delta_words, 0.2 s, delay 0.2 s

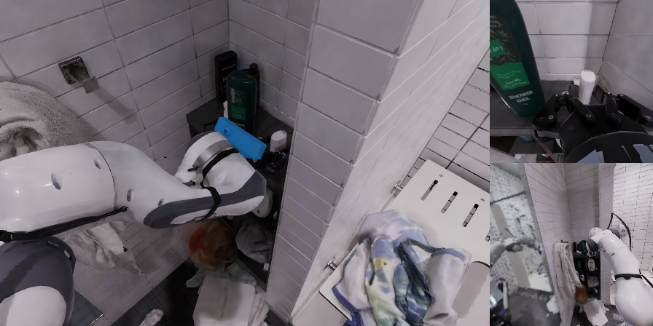R 89 627 592, 67 26 69, 72 0 -70, 60. Camera 824, 0 76 64, 100 0 0

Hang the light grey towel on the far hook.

R right 1 up 2 near 2 tipaway 0 close 1
